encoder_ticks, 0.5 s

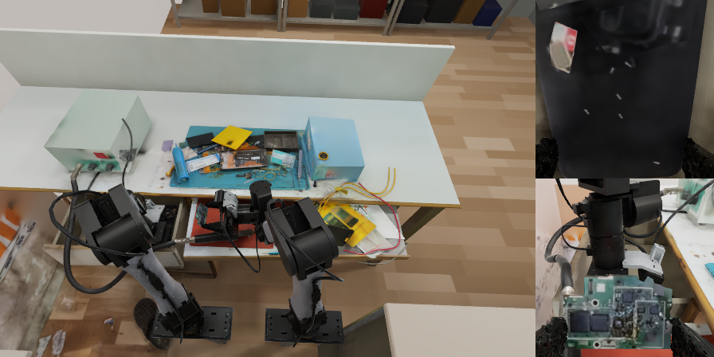R joints 24 106 35 49 -65 -20, 271 135 99, 0 98 -18, 100 -1 -2, 66. L joints 37 115 55 -30 4 38, 251 325 -65, 5 -6 -100, -2 -100 6, 77. Camera -85 -36 874, 54 0 -84, 3 -100 2
2321,3256,2441,2604,1313,1823,66,2472,3354,2677,1703,2092,2479,77

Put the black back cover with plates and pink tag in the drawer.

2321,3256,2441,2604,1313,1823,49,2472,3356,2672,1713,2102,2473,60
